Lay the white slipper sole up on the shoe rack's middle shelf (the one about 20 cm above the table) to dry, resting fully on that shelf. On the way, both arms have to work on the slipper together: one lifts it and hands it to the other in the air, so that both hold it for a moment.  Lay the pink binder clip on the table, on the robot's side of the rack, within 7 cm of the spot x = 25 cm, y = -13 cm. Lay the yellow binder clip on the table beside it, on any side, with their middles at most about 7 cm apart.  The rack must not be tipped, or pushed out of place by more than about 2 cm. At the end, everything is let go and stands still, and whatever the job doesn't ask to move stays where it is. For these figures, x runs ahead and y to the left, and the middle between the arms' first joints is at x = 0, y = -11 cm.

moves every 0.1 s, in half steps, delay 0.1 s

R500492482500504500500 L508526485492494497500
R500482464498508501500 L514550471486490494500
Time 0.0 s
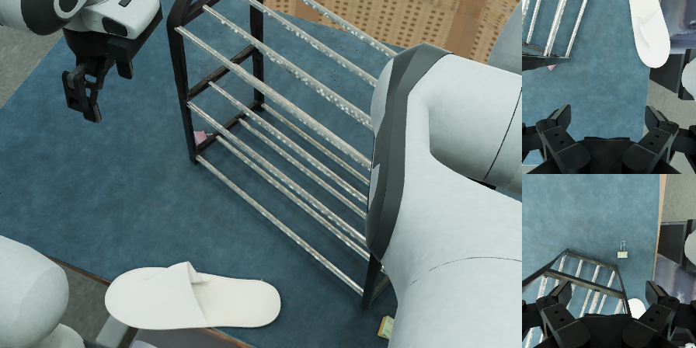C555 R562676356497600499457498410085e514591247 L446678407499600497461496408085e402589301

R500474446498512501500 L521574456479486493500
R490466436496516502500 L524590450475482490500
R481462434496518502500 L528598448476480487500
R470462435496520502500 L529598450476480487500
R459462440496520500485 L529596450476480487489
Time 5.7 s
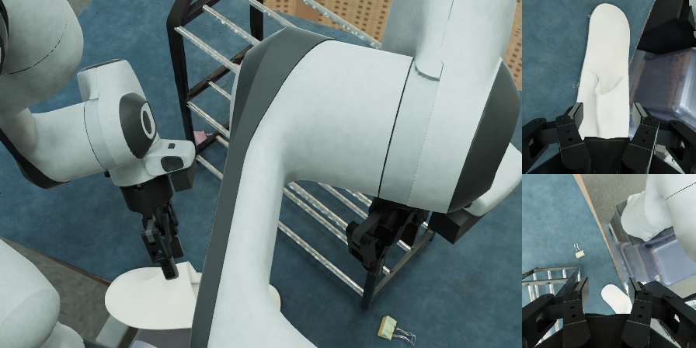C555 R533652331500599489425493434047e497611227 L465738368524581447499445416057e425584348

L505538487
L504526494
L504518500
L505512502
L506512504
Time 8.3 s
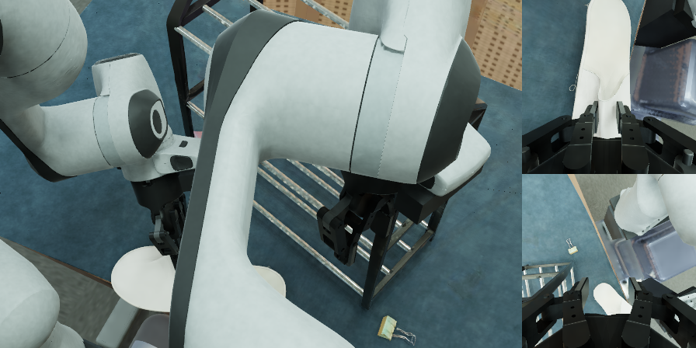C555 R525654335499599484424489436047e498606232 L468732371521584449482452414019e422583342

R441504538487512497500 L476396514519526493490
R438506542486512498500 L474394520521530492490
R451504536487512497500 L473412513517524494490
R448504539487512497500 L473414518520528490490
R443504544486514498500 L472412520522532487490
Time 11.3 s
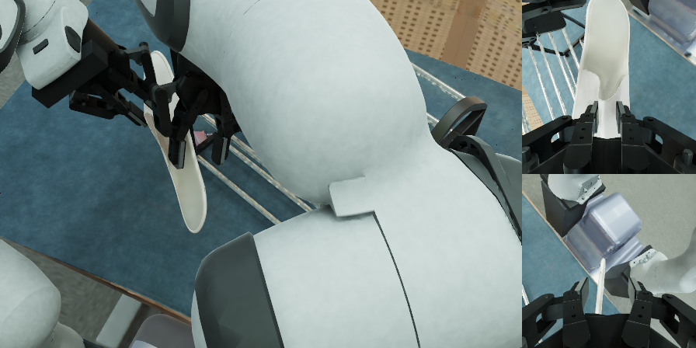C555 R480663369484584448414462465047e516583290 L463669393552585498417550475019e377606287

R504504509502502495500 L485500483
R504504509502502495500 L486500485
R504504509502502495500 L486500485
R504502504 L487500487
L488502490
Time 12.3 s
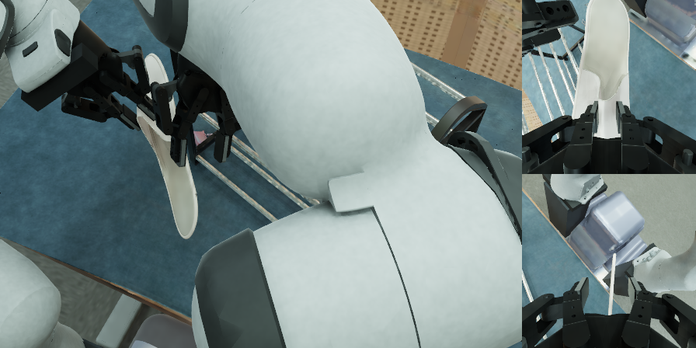C555 R481663370486585449413465465047e516583290 L461669391552585496417550477019e375609286

hold
hold
hold
hold
hold
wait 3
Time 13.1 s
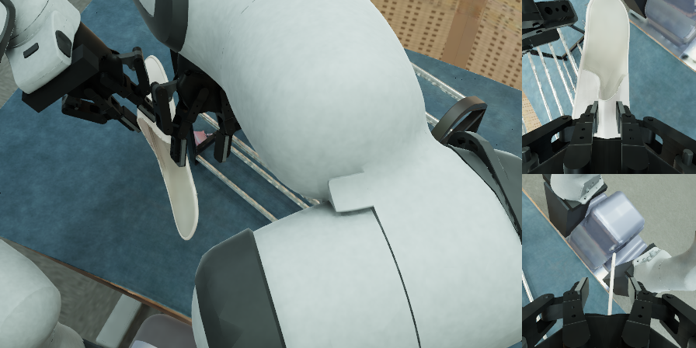C555 R481663370486585449413465465047e516583290 L461669391552585496417550476019e375609286

hold
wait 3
R494518487500504500500
R490534476501506502500
R489536474501506502500
R484542468501508502500
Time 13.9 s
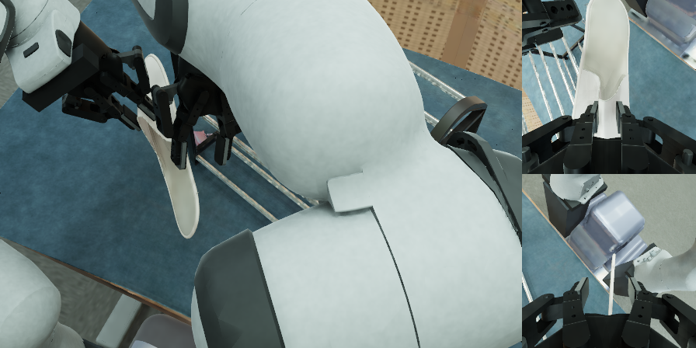C555 R481666369485585449413465466047e516583290 L461669391552585497417550476019e375609286

R484538468502508504500
R484536468502508504500
R487528473502508504500
R488526477504506503500
R489522478504506503500
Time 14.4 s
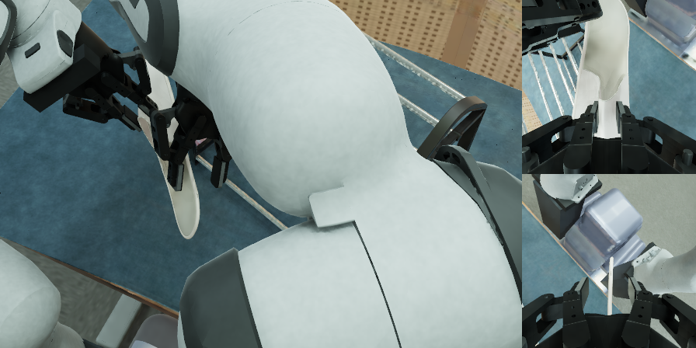C555 R479671365483584448412464470047e514583287 L461669391552585496417550476019e375609286

R488522481504506503500
R488520481504506504500
R488520481504504504500
R490520480504504504500
R492514484
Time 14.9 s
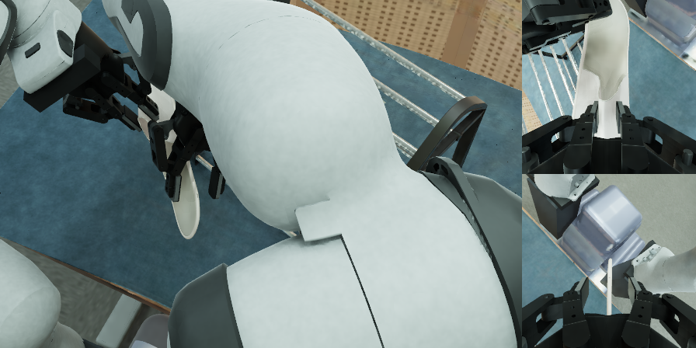C555 R478675363482584449411464472047e513584285 L461669391552585496417550476019e375609286

R494510487
R495506489502502504460
R494504492503502505460
R494504492503502505460
R496504493502500504467
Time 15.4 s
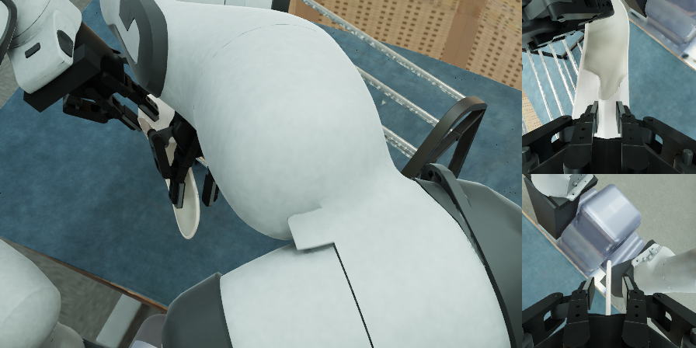C555 R477676362481584450411463472020e512584284 L461669391552585496417550476019e375609286

R500502496503500501476
R501500497503500501485
R496498497501500502494
R497498499500500500495
R497498499498500501495
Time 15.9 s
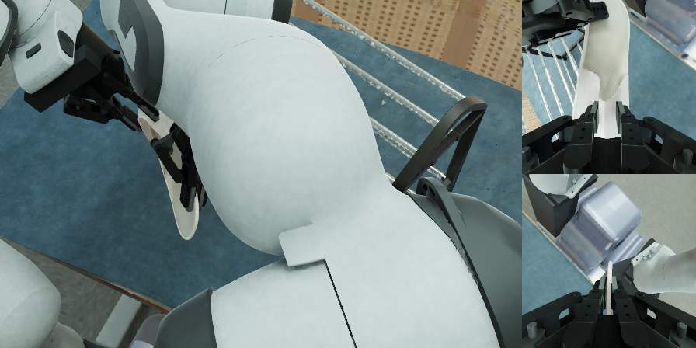C555 R478676362481585451411463472005e511584282 L461669391552586496416550476019e375609286

hold
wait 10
L498498501500500500528
L498498501500500500528
L498496501500500500528
L499498498500502500519
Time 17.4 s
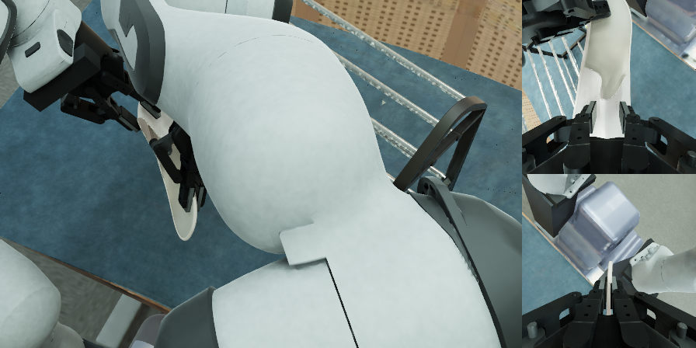C555 R477676361479584450412462472005e511584282 L461669392552585497417550475042e375609286

R504498504 L487482497500502500509
R504498504 L476462496
R504498504 L464444495
R506500504 L455432495
R518508500508498485495 L455448500495498498500
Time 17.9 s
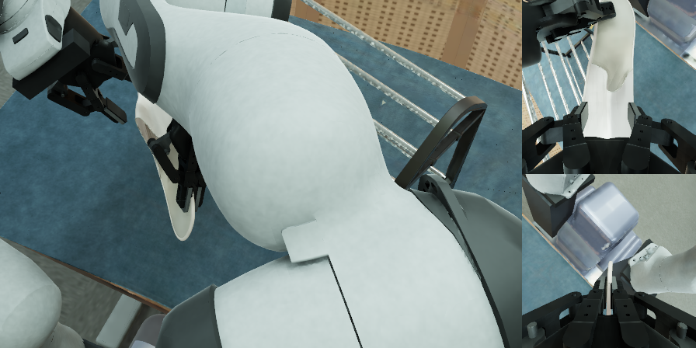C555 R476676361479584450412462472005e511584282 L458662393553585497418551475046e376609285

R529518495516496470495 L458470505491492495500
R539528488523494457495 L463506520485484487500
R539536481529494450495 L467536532480480481500
R548540476532494446495 L475558544475478477500
R559542475532494446495 L484574553476476474500
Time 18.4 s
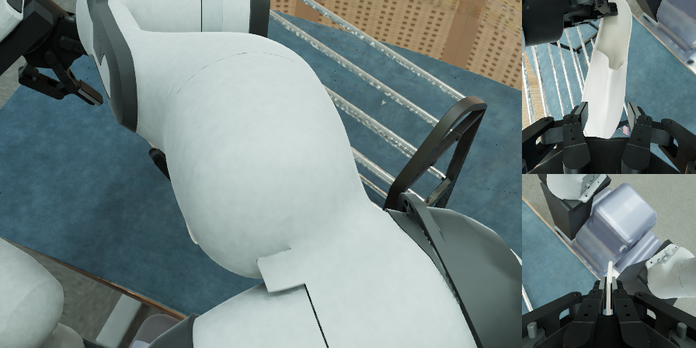C555 R481678360498590456408481467005e507585277 L450660398561579497426556462046e377609285

R556534483528496457495 L496568542480482478500
R565530488527494460495 L502572544482482482500
R573528495527494460495 L503574547484482481500e518444569
R565524497525494465495 L507562541488486484500
R571524499526492463495 L507570546487486487500
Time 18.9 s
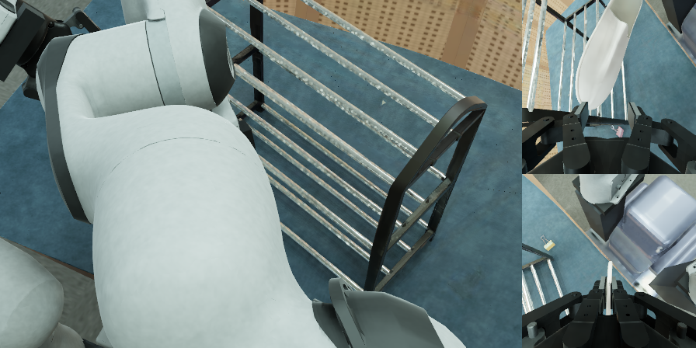C555 R489682357520592467408507462005e500589266 L447671407571570499442558443046e378602294

R576522500528490457495 L509576549484484490500
R566518503524492463495 L511564539487490491500
R571516503525490461495 L511568544486488494500
R577512507529488459495 L510570551484486495500
R566510507523488466495 L508554543489490496500
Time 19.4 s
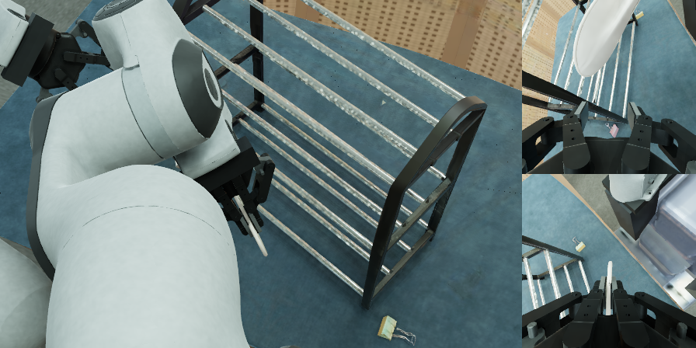C555 R500684358542588480414532459005e494594258 L448684416576565501455553428046e381594309

R569510508524488463495 L508562547487488502500
R572508511526486458495 L510566553484486503500
R575506516531484454495 L511574559481482507500
R575506516532482451495 L513582563477482512500
R571502516532480448495 L514586564474482515500
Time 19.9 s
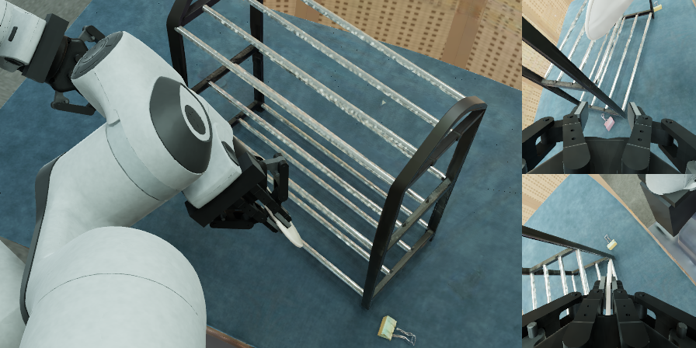C555 R508685360560579493426553458005e490599251 L448694424575566503465544417046e386588324

R565498519532480448495 L515586566471480519500
R554496520534480447495 L515588571468478525500
R546496522534482447495 L515588571465476528500
R536494523532484451495 L515586571465476528500
R529494523528486457495 L514580564469480527500
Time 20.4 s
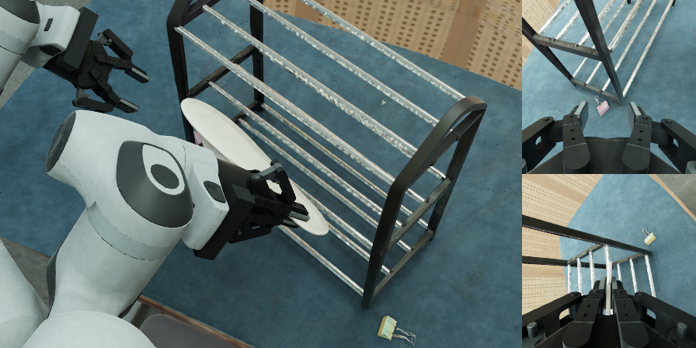C555 R513686363581557515452579462005e482609243 L450708436566575501477521405046e406584345

R526492525523490466495 L514568551472484520500
R528492524518492473495 L511558541476486514500
R529494523514494480495 L512546534480488510500
R529494523514496482495 L513538527483490506500
R530496521511496486495 L515530522487492504500
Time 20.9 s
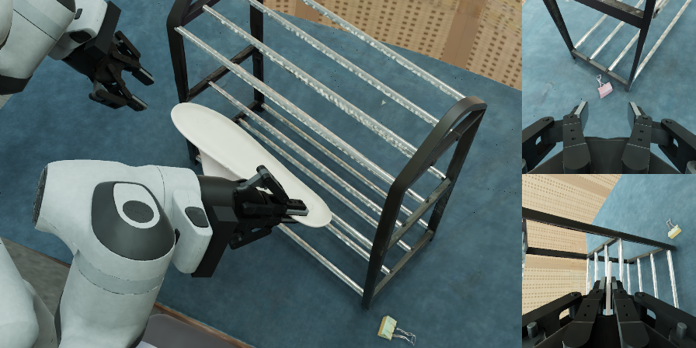C555 R513686365586546522463586466005e478615240 L450717443559581498486508401046e422586357

R529496517509496487495 L517526516487494502500
R528498515509498487495 L518522514489496501500
R526498516509498487495 L519522511491496500500
R526498516509498487495 L517522512491496500500
R526496516508496489495 L518520509491496500500
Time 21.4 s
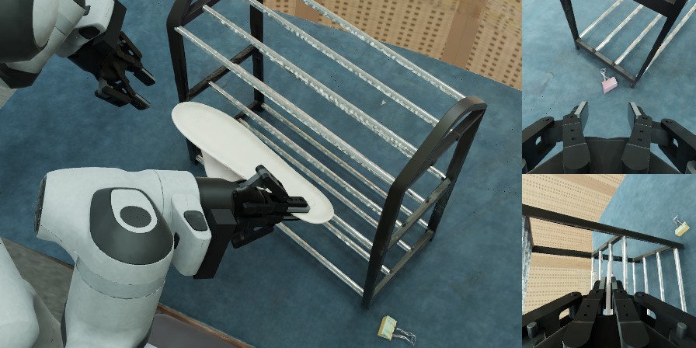C555 R513687366588542523466589468005e476617240 L450720447557582497490503401046e429589361

R525494514508496489495 L516514505492498497500
R524494513507498492495 L516510501494500496500
R524496513507498492495 L515506499
R526496512505498493495 L517504498
R522496509504498494495 L519502497
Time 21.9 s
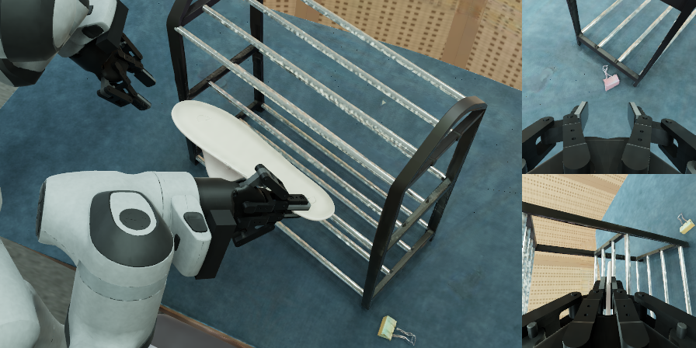C555 R514686367588539525468590470005e475619240 L450721447557582496492501400046e432590363

R516498505 L514502497
R508498503 L508504498
L504502498
hold
hold
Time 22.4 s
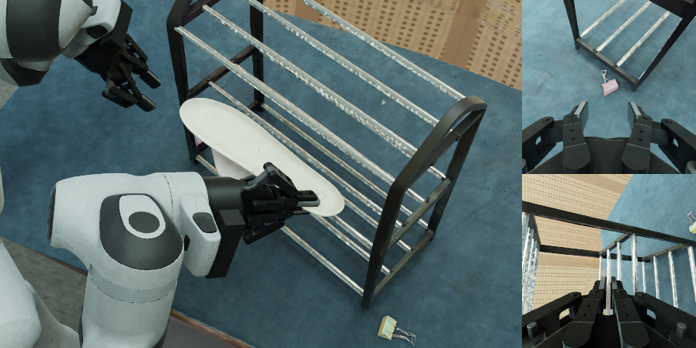C555 R517686368589537526471591471005e473621240 L452722447558581495491500400046e433591364

hold
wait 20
R520504519
R542508540
R552510550
R568514560
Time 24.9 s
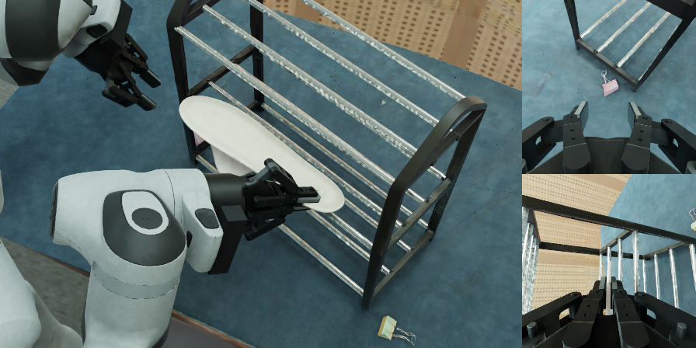C555 R519686371589538527470591470005e472620243 L452722447558581495491500400046e432590364

R568516560
R559518551
R551518544
R540518536
R531514531
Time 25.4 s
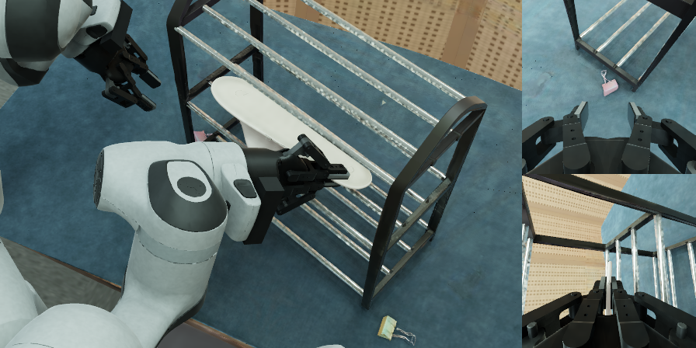C555 R529687381589538526469591471005e466620253 L452722447558581495491500400046e432590364

R527514527
R521512525
R520510522
R513514518
R509518513
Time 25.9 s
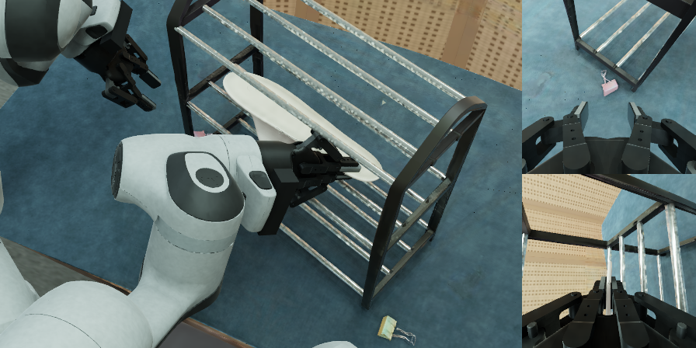C555 R533689384589539526469590471005e464620258 L452722447558581495491500400046e432590364

R505524511
R504522509
R504516509
R504512509
R504510509
